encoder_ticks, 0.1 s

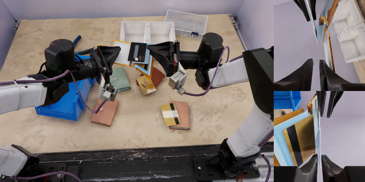R joints 11 98 36 62 -72 -90, 348 -79 201, 11 99 0, 2 0 100, 6. L joints -31 80 37 29 32 107, 331 31 215, 41 -88 -22, 3 25 -97, 10. Camera -119 -15 702, 53 -2 -85, -4 -100 0
2176,3166,2461,2753,1224,1028,6,1693,2956,2464,2373,2417,3261,10

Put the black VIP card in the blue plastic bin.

2176,3166,2461,2753,1224,1028,0,1687,2962,2456,2390,2412,3254,10
